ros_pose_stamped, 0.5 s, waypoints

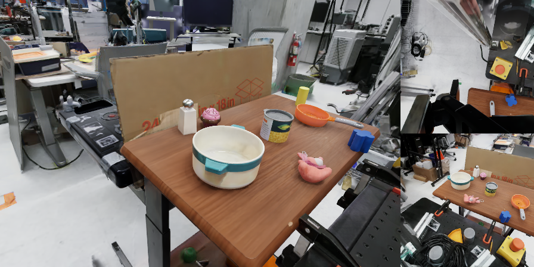R 280 -213 423, -23 -29 -93, -21 95 -24, 88. Camera 268 428 264, 68 -55 -48, -60 -79 6
pose: {position: {x: 0.2802, y: -0.2134, z: 0.4226}, orientation: {x: 0.090, y: -0.978, z: 0.136, w: 0.133}}
gripper: {position: 0.0882}

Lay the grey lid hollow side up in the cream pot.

pose: {position: {x: 0.3490, y: -0.0898, z: 0.4326}, orientation: {x: 0.075, y: -0.990, z: 0.027, w: -0.113}}
